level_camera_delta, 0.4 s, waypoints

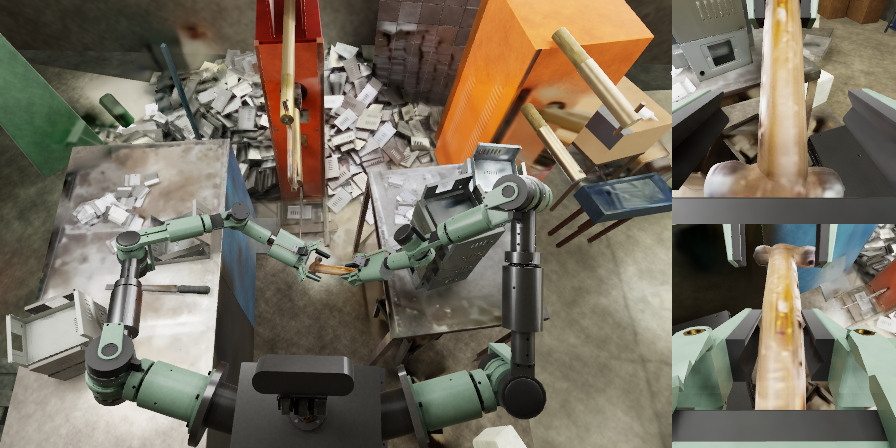R 48 1197 494, -56 80 20, 34 0 94, 28. L -27 1233 518, 86 40 -32, -34 -1 -94, 75. Camera 1385, 1 87 49, 100 -1 0

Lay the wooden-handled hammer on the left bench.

R500500500500500500472 L500500501500500500447
